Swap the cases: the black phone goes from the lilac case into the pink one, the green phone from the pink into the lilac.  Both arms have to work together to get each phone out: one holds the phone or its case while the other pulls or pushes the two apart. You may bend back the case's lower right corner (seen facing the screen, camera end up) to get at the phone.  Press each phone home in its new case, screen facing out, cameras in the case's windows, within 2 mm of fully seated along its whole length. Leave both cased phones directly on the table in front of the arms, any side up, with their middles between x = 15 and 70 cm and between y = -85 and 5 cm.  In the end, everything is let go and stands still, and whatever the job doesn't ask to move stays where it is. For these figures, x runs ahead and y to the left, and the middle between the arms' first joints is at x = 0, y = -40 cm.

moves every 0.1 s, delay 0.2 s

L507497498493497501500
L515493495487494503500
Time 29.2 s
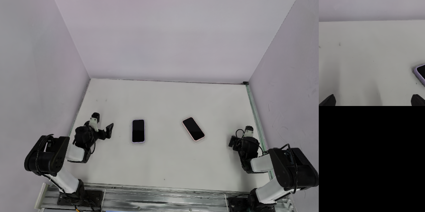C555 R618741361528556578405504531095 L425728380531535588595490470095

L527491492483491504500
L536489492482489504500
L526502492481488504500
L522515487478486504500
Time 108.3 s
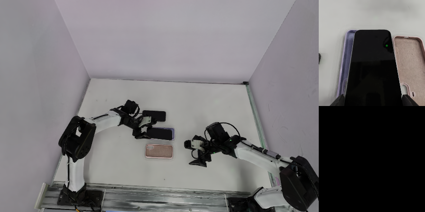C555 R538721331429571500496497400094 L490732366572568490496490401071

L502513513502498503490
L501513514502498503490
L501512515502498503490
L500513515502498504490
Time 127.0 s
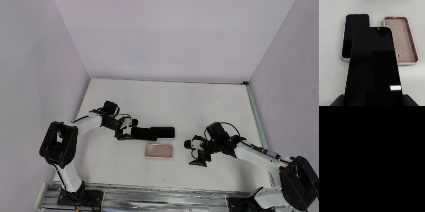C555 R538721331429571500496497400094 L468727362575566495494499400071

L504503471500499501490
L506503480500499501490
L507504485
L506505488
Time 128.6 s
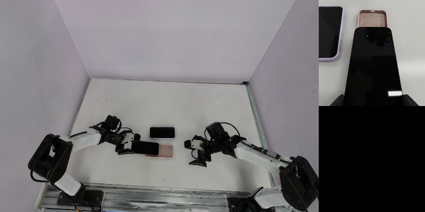C555 R538721331429571500496497400094 L470732345572570496496498400071

L503501499
L502501500
hold
hold
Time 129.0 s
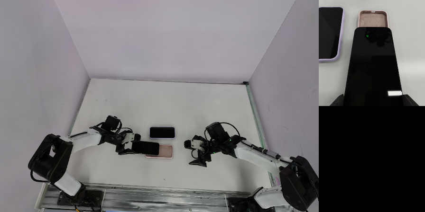C555 R538721331429571500496497400094 L470732345572569496496499400071

hold
hold
hold
L511500496497500501490
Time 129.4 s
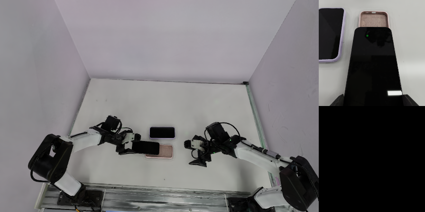C555 R538721331429571500496497400094 L471732346572569497496499400071

L522500494496500502490
L531502493495500503490
L534501498496498504490
L524498508499496503490
L520498512500495502490
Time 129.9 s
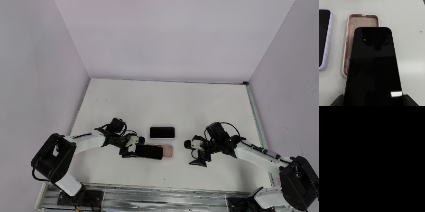C555 R538721331429571500496497400094 L477734340571570490493493401071

L517500512501495501490
L514500512501496501490
L514501511503497500490
L512499513504497500490
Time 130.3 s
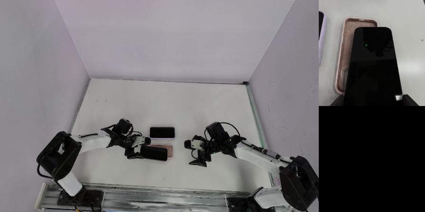C555 R538721331429571500496497400094 L482735339569571488495489401071

L510501512504498500490
L508503512504498500490
L506503512504498501490
L504503512503498501490
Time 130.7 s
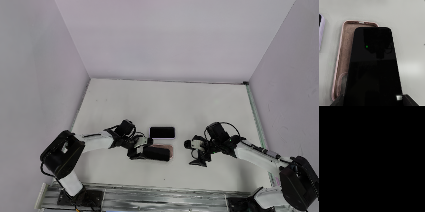C555 R538721331429571500496497400094 L485736339570570488495488401071

L503502512503498502490
L502502513503498502490
L502502514503498503490
L501501515503498503490
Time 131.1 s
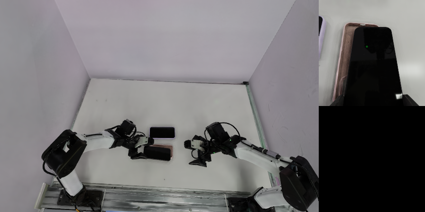C555 R538721331429571500496497400094 L486737340571570489495489401071

L500501516503498503490
L499501516503498503490
L498501516503498503490
L498501515503498503490
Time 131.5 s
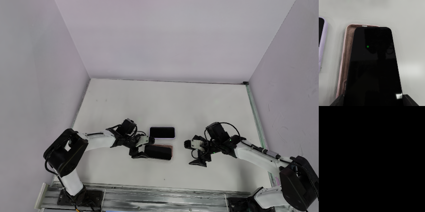C555 R538721331429571500496497400094 L487737341571569488495489401071

L498501513503499503490
L497501512503498503490
L497501511503498503490
L496501511503498503490
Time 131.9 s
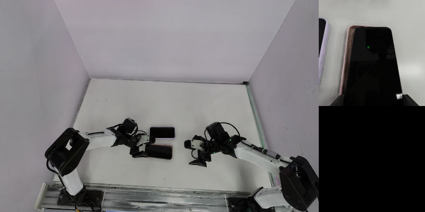C555 R538721331429571500496497400094 L488737342571569488495488401071

L496501511503498503490
L496501511503499503490
L497501509503499502490
L497502506
L498501501
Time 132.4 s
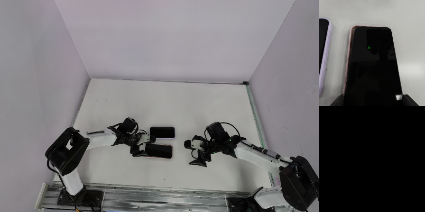C555 R538721331429571500496497400094 L488737343570570489495489401071

hold
hold
hold
hold
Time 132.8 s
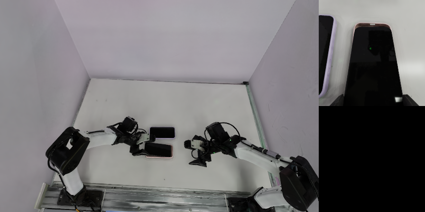C555 R538721331429571500496497400094 L487737345569572491497492400071

hold
L502500498500498500490
L505501497501497500490
L508502497503497500490
L510502498504498500490
L509504498505498498490
L508505498506498497490
L505508497504498494490
L504509498503498493490
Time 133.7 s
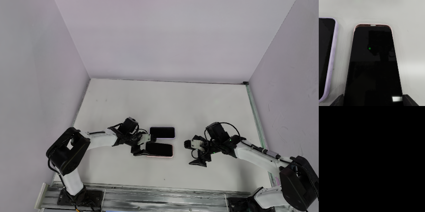C555 R538721331429571500496497400094 L489738345570571495497495400071

L503509498501499493490
L503509498500499493490
L503508497499499495490
L502508496498499496490
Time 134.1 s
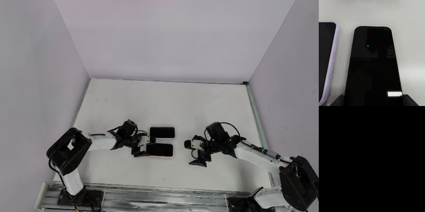C555 R538721331429571500496497400094 L489739345574567498497500400071

L501507496498499497521
L500506496497499498521
L500506495497499499520
L499506494496499499500
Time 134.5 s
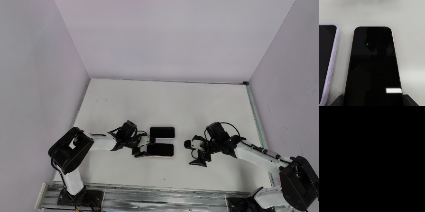C555 R538721331429571500496497400094 L490740345576565498497501400071

L499506494496499500500
L498506494496500500500
L499504495497500500500
L500492496499501496500
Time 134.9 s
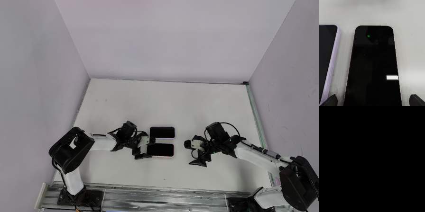C555 R538721331429571500496497400094 L490741345577564499498500400090

L500482497500502492500
L501472499500502495500
L501464501501501499500
L506463501502501506500
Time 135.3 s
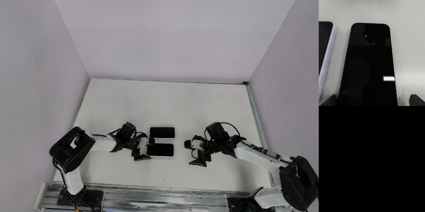C555 R538721331429571500496497400094 L490742344577563497498498400090

L510466503502501511500
L518479504502501515460
L522494499502500518460
L522507497501500518460
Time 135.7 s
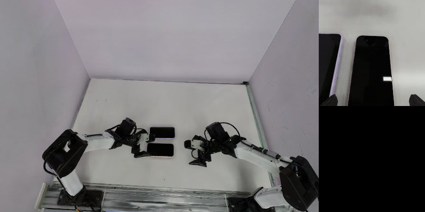C555 R538721331429571500496497400094 L491732345577564497498498400085

L521519499500498518479
L511526502500497514484
L504525504501497510495
L499520505502498506500
